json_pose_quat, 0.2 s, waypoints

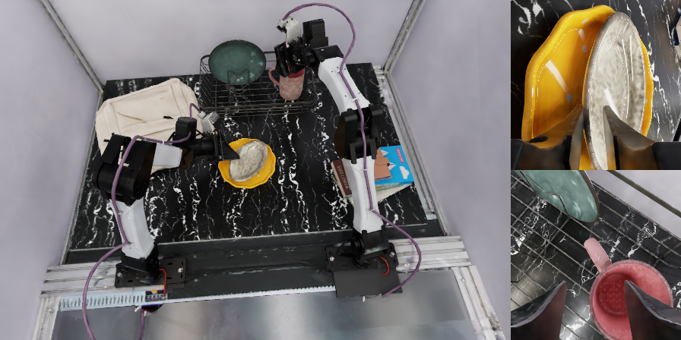R 624 -139 174, 68 50 -54, 59 -81 -1, 54. L 363 50 36, 31 -83 -46, -38 -56 74, 19. Camera -188 -5 932, 48 -1 -88, -7 -100 -2
{"right": {"position": [0.624, -0.139, 0.174], "rotation": [0.151, -0.836, -0.269, -0.455], "gripper": 0.054}, "left": {"position": [0.363, 0.050, 0.036], "rotation": [0.461, 0.850, -0.097, 0.236], "gripper": 0.019}}

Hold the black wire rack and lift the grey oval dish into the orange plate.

{"right": {"position": [0.622, -0.137, 0.189], "rotation": [0.151, -0.828, -0.273, -0.466]}, "left": {"position": [0.355, 0.054, 0.026], "rotation": [0.460, 0.856, -0.088, 0.220], "gripper": 0.020}}
